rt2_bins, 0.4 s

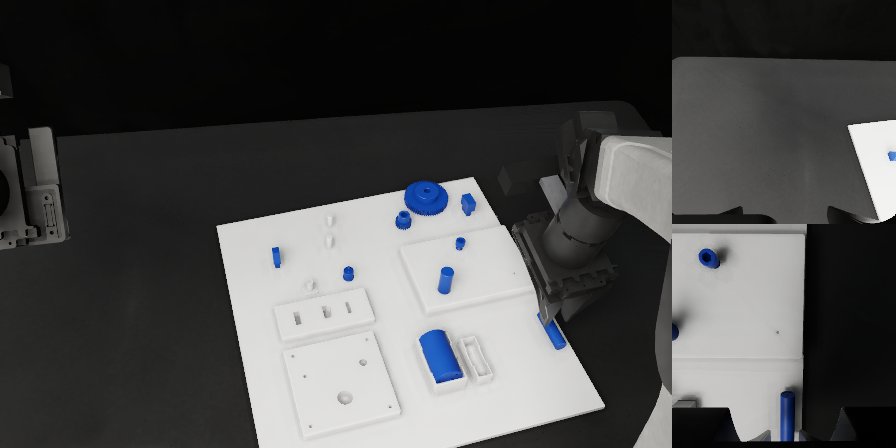R 291 -307 48, 20 3 -98, 14 -99 0, 24. L 342 251 218, 74 -1 -67, 1 -100 2, 74. Camera -126 4 706, 67 -8 -74, -13 -99 0

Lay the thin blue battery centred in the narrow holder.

0 128 127 125 128 128 128 170 128 128 128 128 128 128 1
